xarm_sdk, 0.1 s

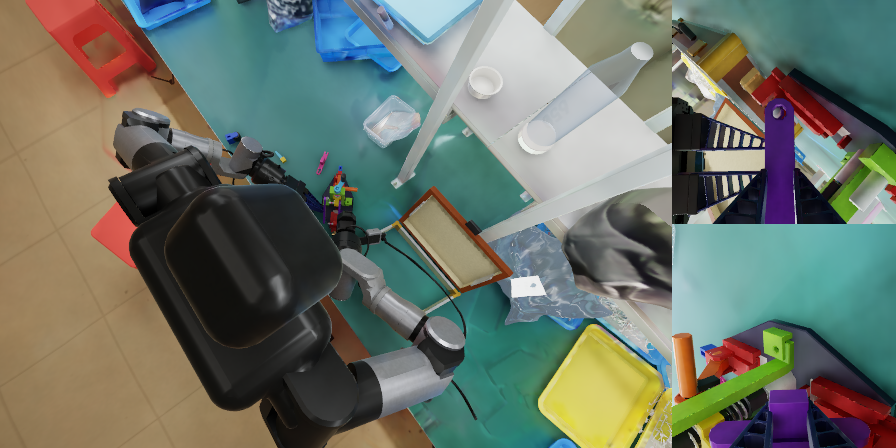R 288 84 67, 49 52 -70, -45 -54 -71, 22. L 237 146 67, 36 -83 -42, 46 55 -70, 18. Camera 118 -109 1044, 13 19 -97, 81 -58 0
right.set_servo_cartesian([287.7, 84.0, 66.6, -134.5, -1.4, -41.5])
right.set_gripper_position(179)
left.set_servo_cartesian([236.8, 146.0, 67.4, -120.8, 35.4, -175.5])
left.set_gripper_position(150)

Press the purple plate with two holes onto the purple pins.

right.set_servo_cartesian([287.5, 83.9, 66.4, -134.6, -1.4, -41.6])
right.set_gripper_position(0)
left.set_servo_cartesian([235.8, 135.9, 65.3, -120.3, 35.1, -175.8])
left.set_gripper_position(98)
